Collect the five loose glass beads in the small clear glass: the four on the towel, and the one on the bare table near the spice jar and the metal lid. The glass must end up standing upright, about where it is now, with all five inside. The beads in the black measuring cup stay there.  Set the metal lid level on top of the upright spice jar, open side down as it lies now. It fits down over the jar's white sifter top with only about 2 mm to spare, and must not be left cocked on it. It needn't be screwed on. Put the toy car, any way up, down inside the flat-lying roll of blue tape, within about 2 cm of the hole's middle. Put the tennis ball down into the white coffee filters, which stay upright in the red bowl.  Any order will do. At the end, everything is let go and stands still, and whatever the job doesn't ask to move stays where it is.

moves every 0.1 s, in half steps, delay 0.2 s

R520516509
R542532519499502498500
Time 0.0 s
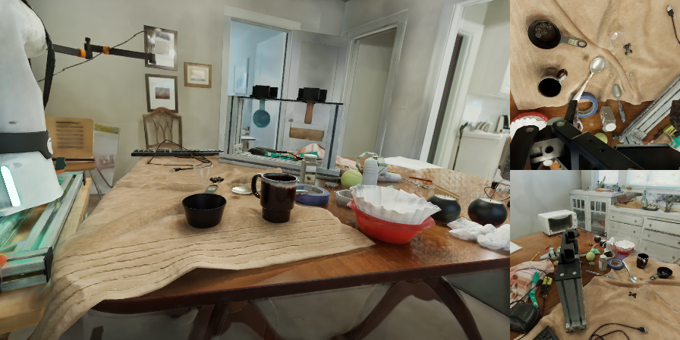C513 R465449386512598519472485595085e340404352

R578560537497506499500
R606582551496508500500
R626598562496510500500
R638606569494510501500
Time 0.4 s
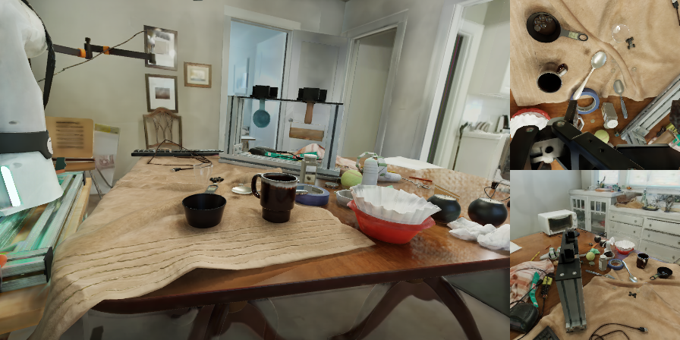C513 R471453388514597518473486595085e344401353

R641608571494512501500
R643606570495512503500
R646598571497512502500
R652594569496512500500
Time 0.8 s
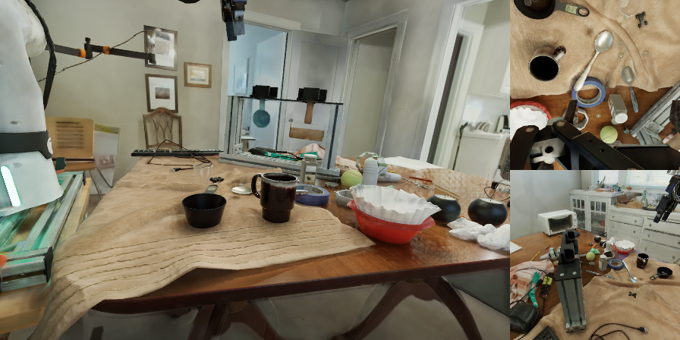C513 R489470396516598514477490597085e362394359

R655594570496512500500
R656596572496512500500
R657596573496512500500
R659598574496512500500
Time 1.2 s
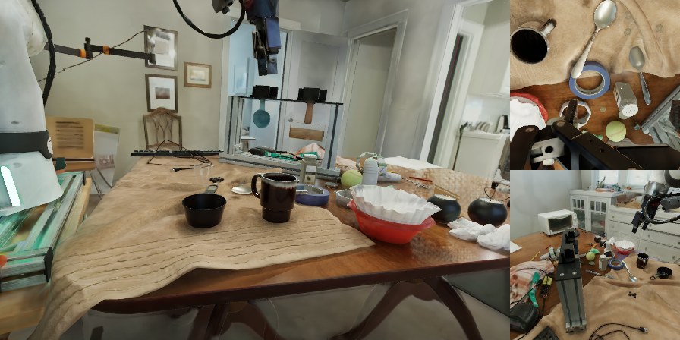C513 R508485405517598511481492598085e384390369

R662600575496512500500
R662600575497512499500
R663602576497512499500
R665602575496514498500
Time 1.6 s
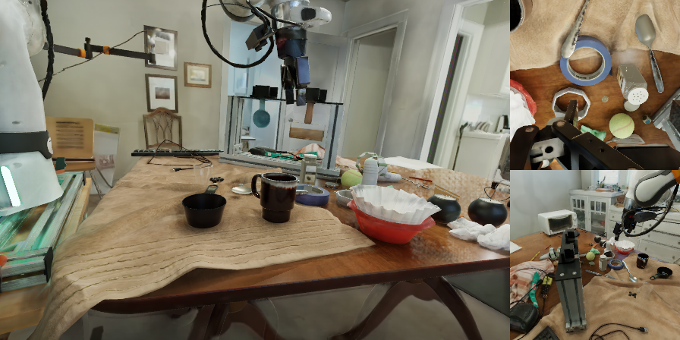C513 R528500414518598507486495599085e408395380

R665602575496514498500
R666602577496512498500
R663600576496512498500
R659600574496512498500
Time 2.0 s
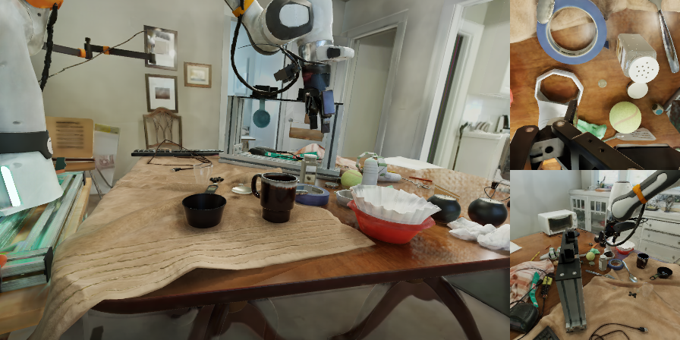C513 R548516424519598504491498600085e428408390

R636584563497510499500
R617568553497508499500
R582538535500506500500
R555514521
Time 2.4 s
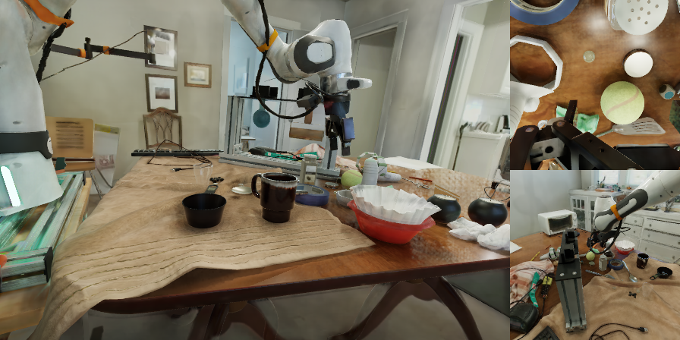C513 R566530433521598501495500600085e444426398

R533498508
R520488502
R513488502
R510490501
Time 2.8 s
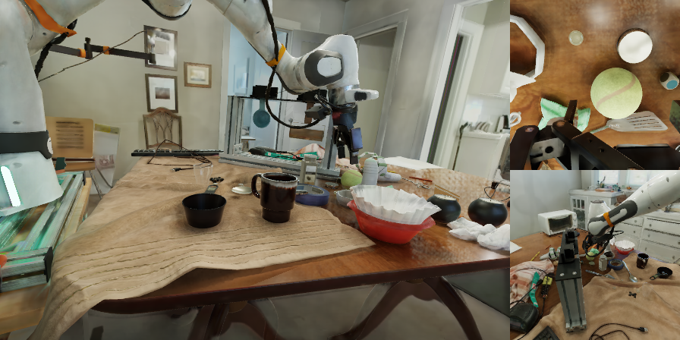C513 R573535436521598500496500600085e450437401

R507496500
R503500501
hold
hold
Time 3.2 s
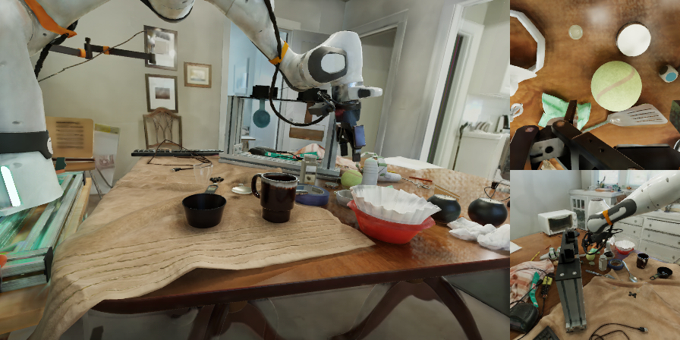C513 R575533436520598501497500600085e450438401

hold
hold
hold
R503514501
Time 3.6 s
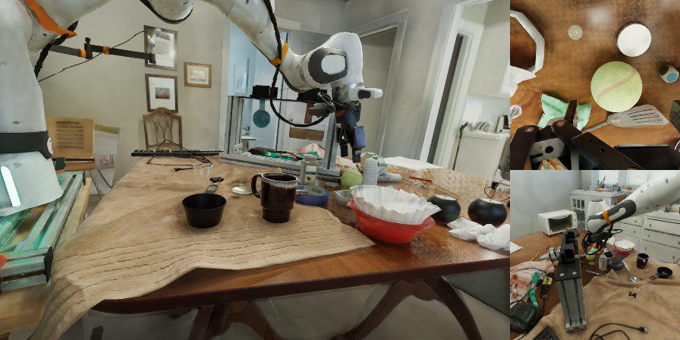C513 R575534436520598501498500600085e451439401

R505530501
R513554502
R520574502
R525580503
R530580503
R529564506
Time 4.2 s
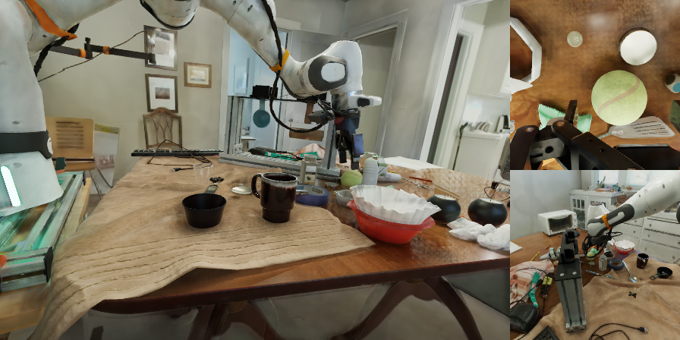C513 R575541436519598500498500600085e452443401

R527548507
R523526507
R520510506
R518500506502500496460
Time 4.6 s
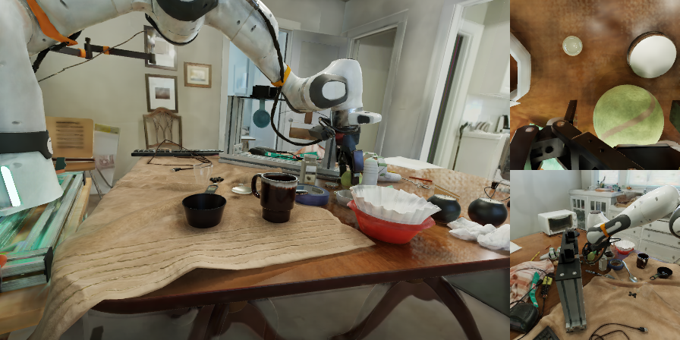C513 R576551435518598499498501600085e455451402

R513498506502500496460
R509498504502500496460
R507502503502500499460
R505502501502500499460
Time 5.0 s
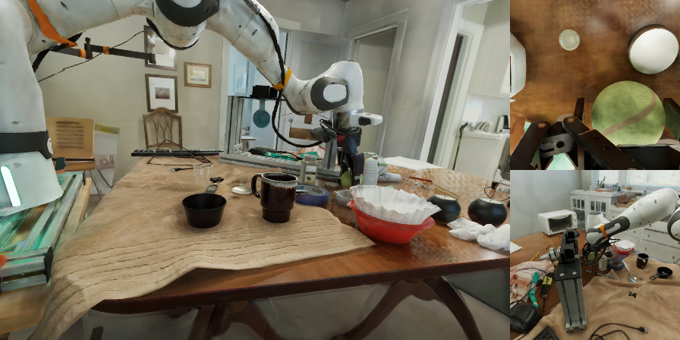C513 R578551436520598500498501600068e455453402

R504502502502500499460
R501498502502500499460
R499492503
R494470501
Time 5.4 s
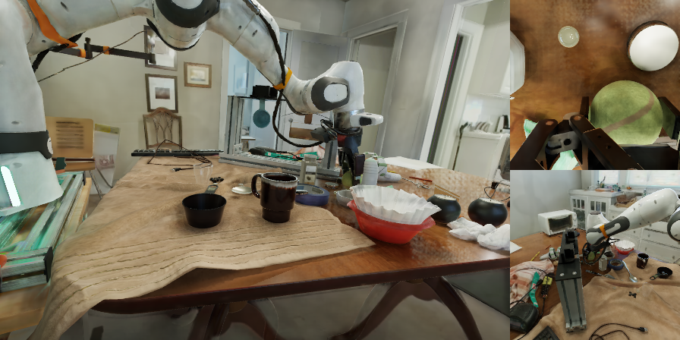C513 R579551436520598500498500600064e455453401

R489448502
R478408499
R467374499
R451350492
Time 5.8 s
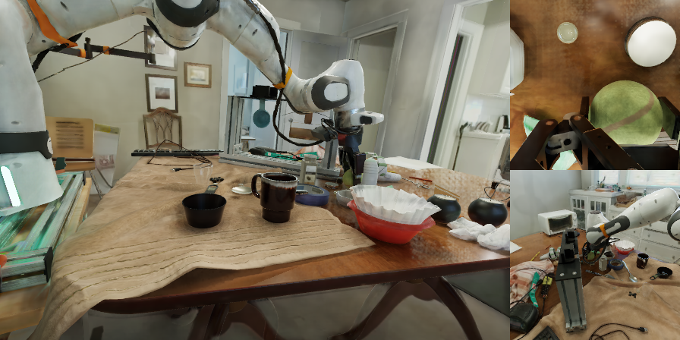C513 R580549436521598501498500600064e455452401

R435338486497500507490
R426344451495498510490
R422352418493494511490
R429388372490488515490
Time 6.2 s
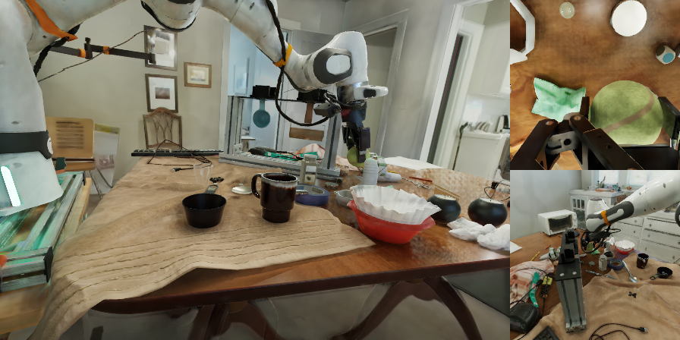C513 R580529438523597503498497600064e452441400

R435420338491480520490
R443450317492478521490
R448470314494476520490
R452476324495476519490
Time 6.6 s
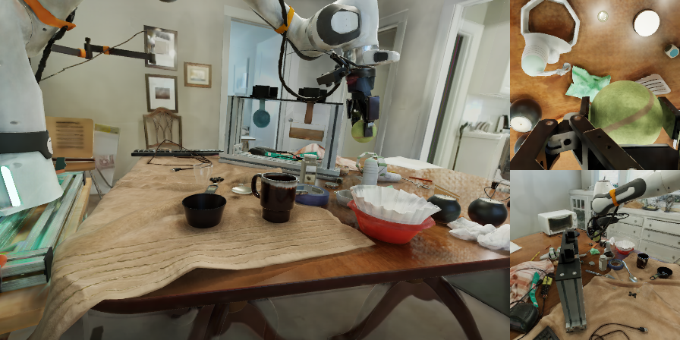C513 R576512422519598502495499600064e447429394

R452476335498476520490
R452474344500476519490
R454470348501476521490
R461494355500476519490
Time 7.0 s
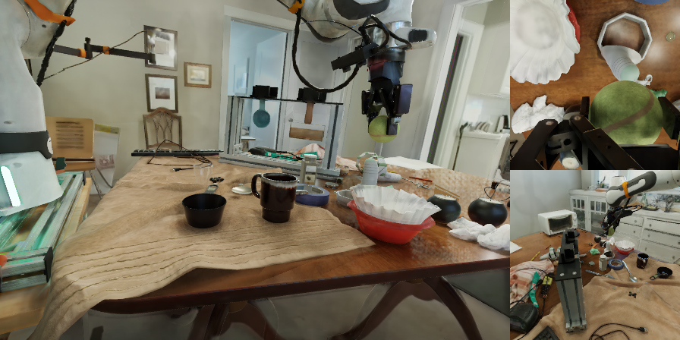C513 R574509394511599499486502599064e447425383

R467518361500476519490
R477564400501482513490
R485602437501486509490
R490606476501490506490
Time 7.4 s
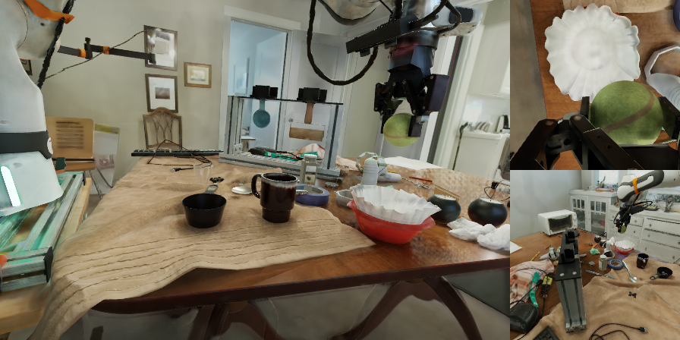C513 R570510370503600499477501597064e448425375

R495596499501492502490
R494558509501494502490
R492522507
R490498503
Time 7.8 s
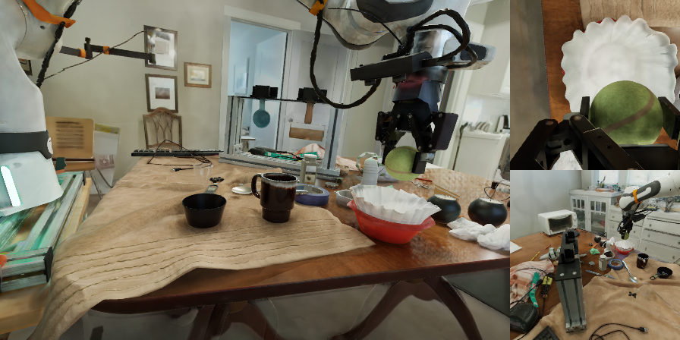C513 R569525363499600499474501597064e452430372

R492486502
R492486502
R492486502
R492488502
R491490501
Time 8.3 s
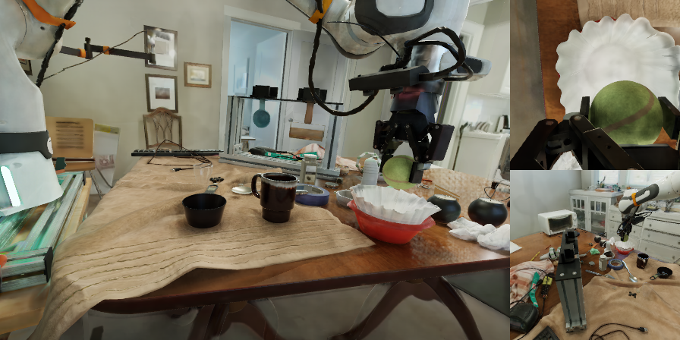C513 R569528364499600499474500596064e453432373

R490494499
R488500500
R488502500
R491504501
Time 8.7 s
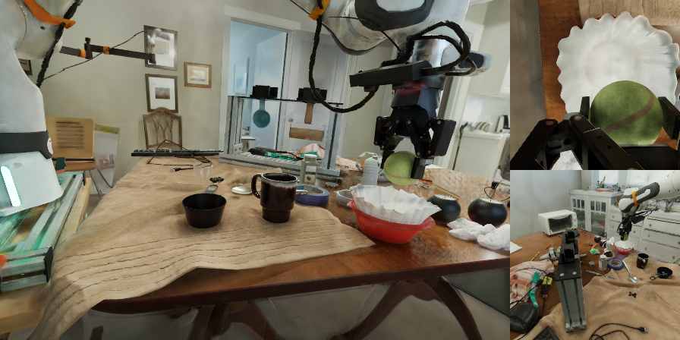C513 R569526364500600500472500596064e452431373

R496502500
hold
hold
hold
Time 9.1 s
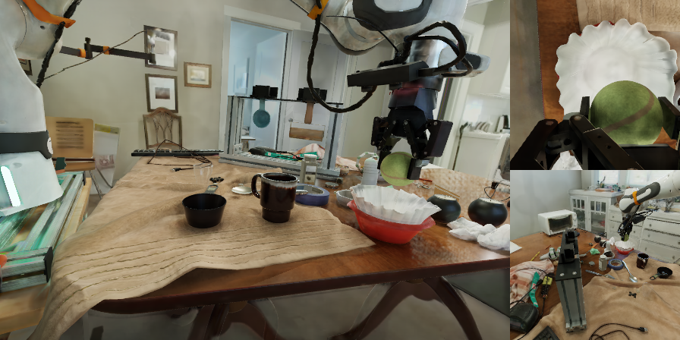C513 R568527364499600500472500596064e452430373

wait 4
R501516497
R498530497
R498552497
R498568497
R501582497
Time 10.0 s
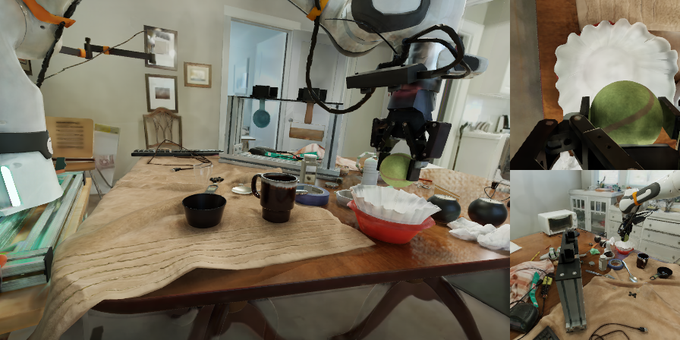C513 R568528364499600500472500596064e452430373

R503590498
R507586500
R510578501
R510562501
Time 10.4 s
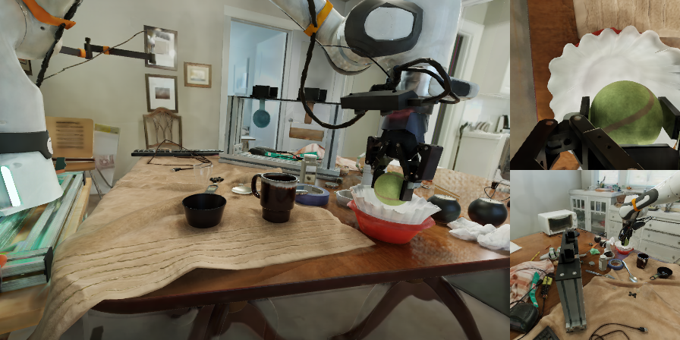C513 R566538364499600500473500596064e453433373

R511550503
R511532503501498497514
R511520503502498499509
R511512503502498499509
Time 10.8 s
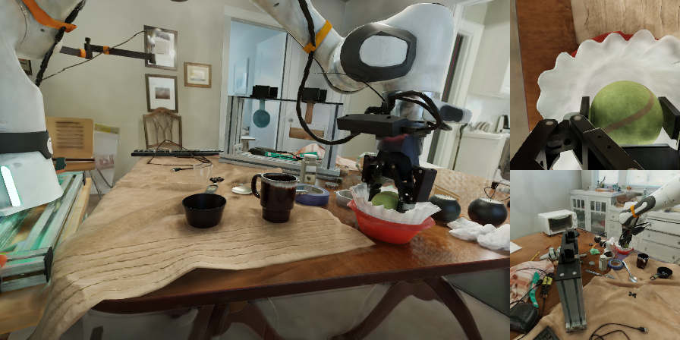C513 R566546363499600499473500596064e455436373

R509510504
R509504504
R509500504
R509484504
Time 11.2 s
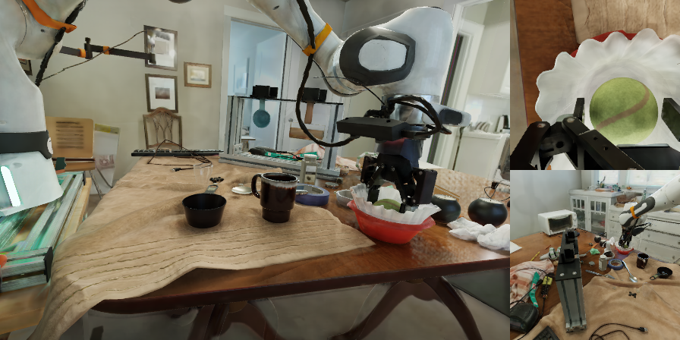C513 R566547363499600499472501596073e455436373

R509470504
R509442504
R505420504
R480400517
R458388530
R411416558500490504473
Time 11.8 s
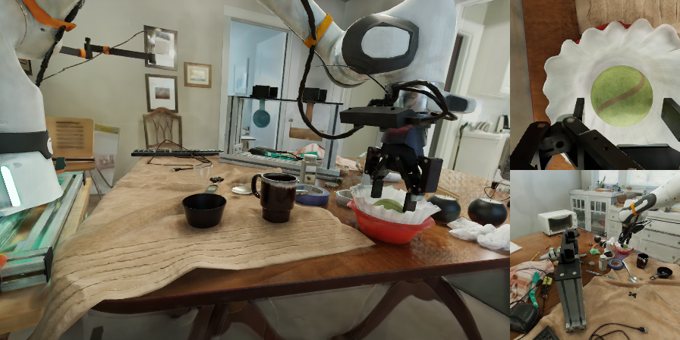C513 R568541364501600500472501596073e453433373

R369448582499482505473
R338482596497478507476
R324502600496476505485
R320508597497476502494
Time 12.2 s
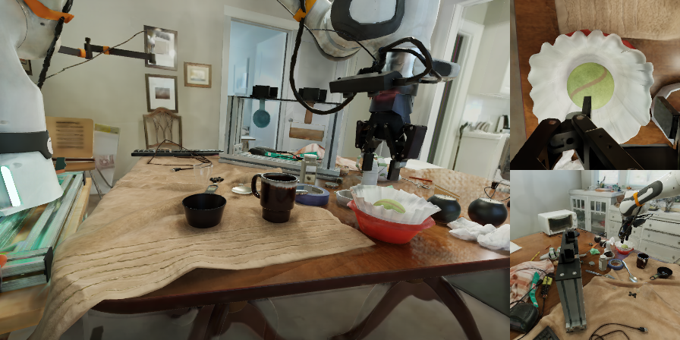C513 R561529372501600501468499595056e446422376

R321508594498478501500
R323504593497478499500
R326500591497478499500
R331498591497478499500
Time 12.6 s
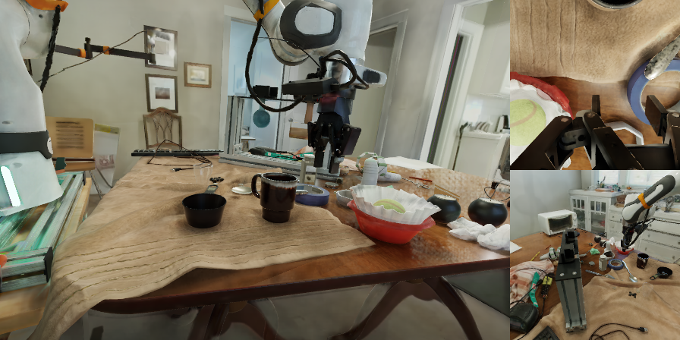C513 R538531388499600501458499591045e433409380

R334498593496480498500
R339498593496482498500
R343498593496482498500
R345498592498482497500
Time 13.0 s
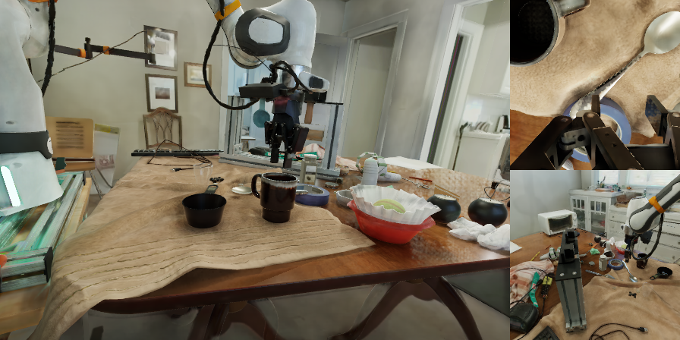C513 R515533404498600501447498585046e420400382

R349498591497482495500
R358502586497482495500
R366508584497482495500
R401518560497488495500
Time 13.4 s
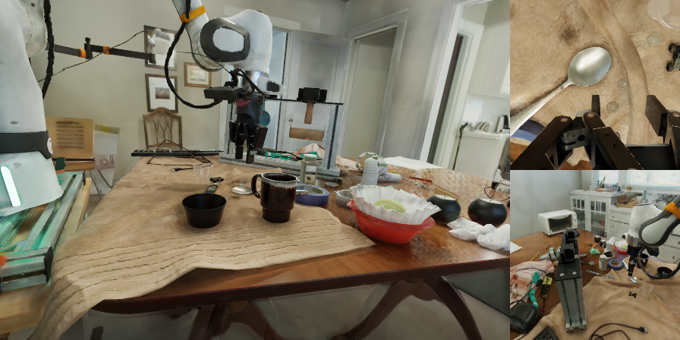C513 R492535419498600501438498579046e409395383

R433528540498494497500
R468520517
R494510506
R507500503
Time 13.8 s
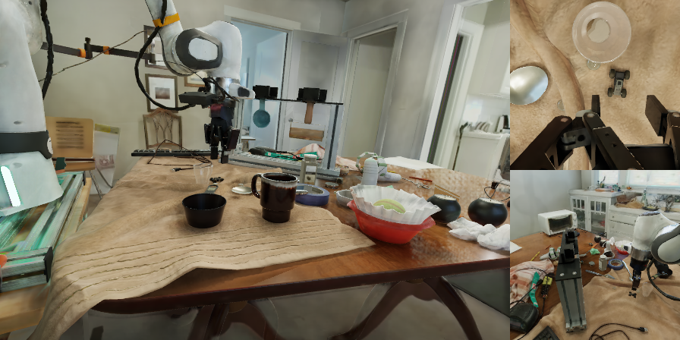C513 R475539429498600501433498574046e404394384

R510496505
R510496505
R510496505
R510496505
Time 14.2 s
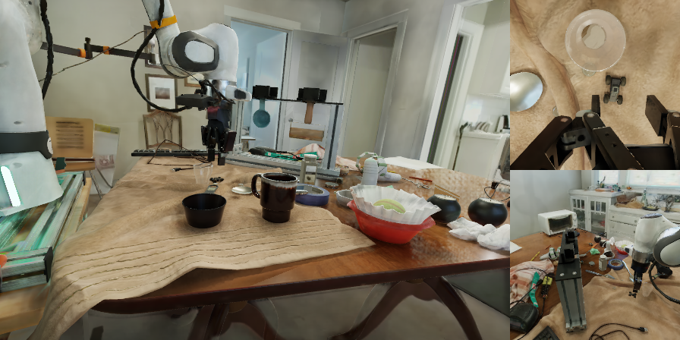C513 R474540429499600501433498574046e403394384

R509498506
R508498505
R507498503
R505500501
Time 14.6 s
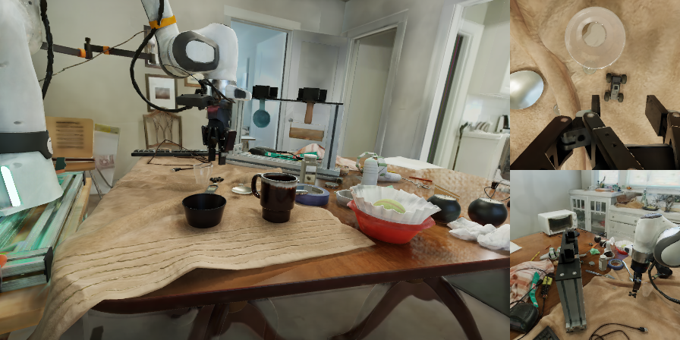C513 R475540429500600500433500574046e403394384

hold
hold
R497504499
R497504499
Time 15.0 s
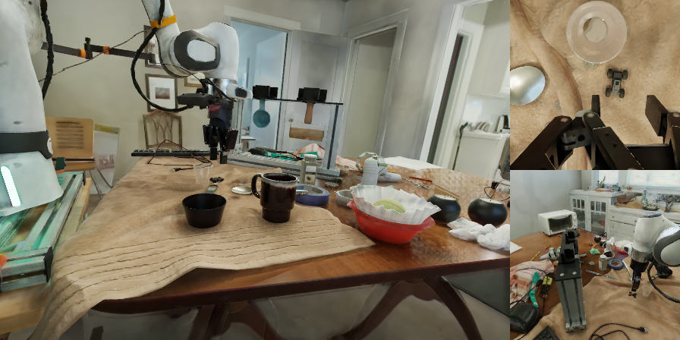C513 R476539429500600500433500575046e404394384

hold
hold
hold
hold
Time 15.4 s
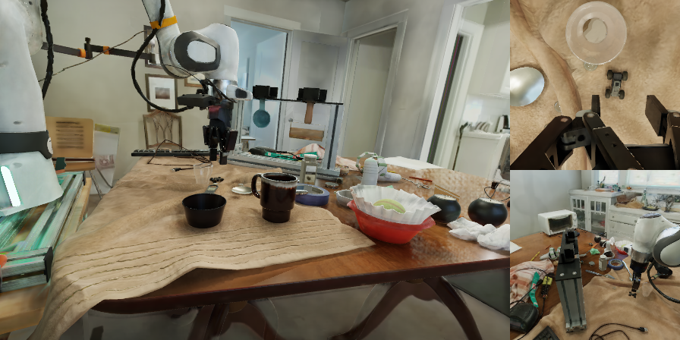C513 R475540429500600500433500574046e404394384

hold
hold
R497516499
R497532499
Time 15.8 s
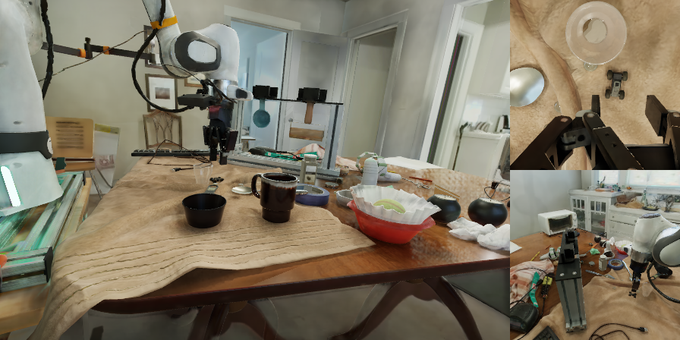C513 R475540429499600500433500574046e405394385

R497552499
R500566500
R503566501
R503560501
R505544501
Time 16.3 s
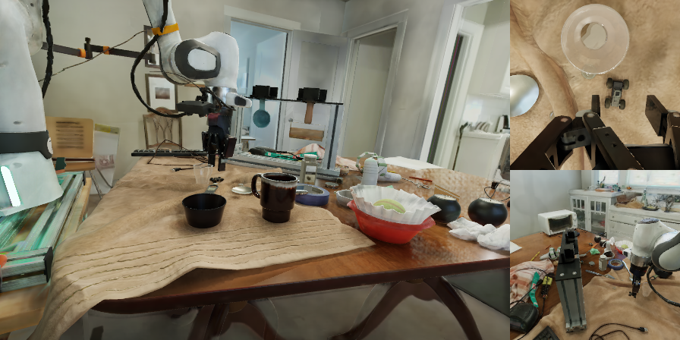C513 R474546429498600499433499574046e408396386

R510530501
R512518500
R512512500
R511506498
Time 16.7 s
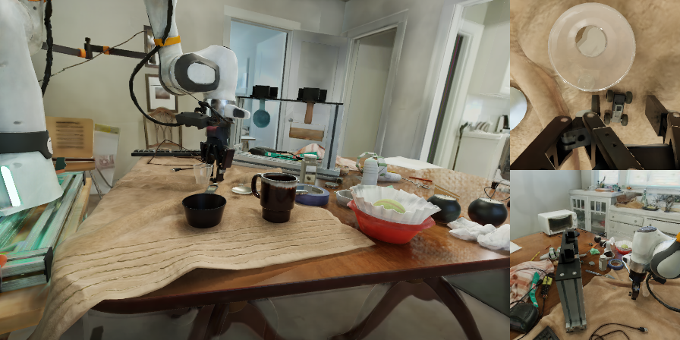C513 R473553429497600499433499574046e414398389

R511504498
R511502498
R508502498
R508502498
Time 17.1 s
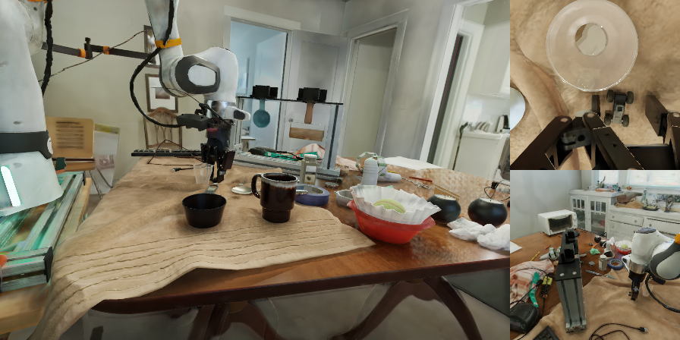C513 R474553430497600499433499574046e415399390

R505504497
R502504496
hold
R496500500
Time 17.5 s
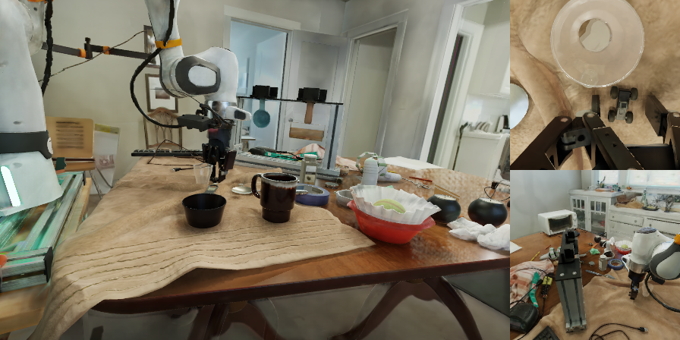C513 R475553429499600500433499574046e415399390

R496498500
R494498501
R496498500
R495498499
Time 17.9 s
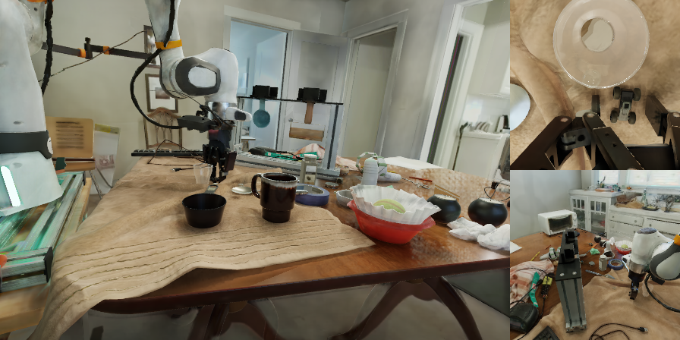C513 R475554429499600500433500574046e415399390

R496498498
R499496498
R499496498
R500496500
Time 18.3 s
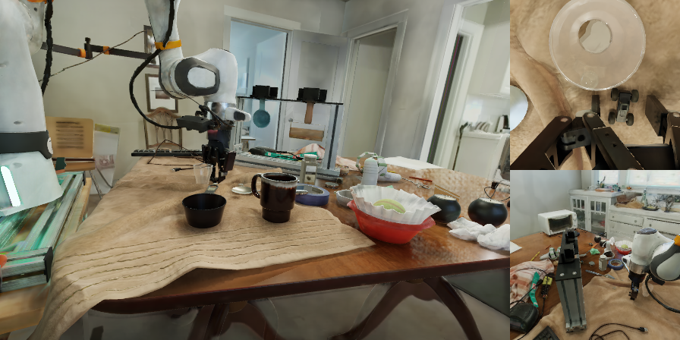C513 R475554429499600500433500574046e415399390

R500496500
R500496500500500500460
R500496500500500500460
R500496500500500500460
R499496498500500500466
R497494499500500500475
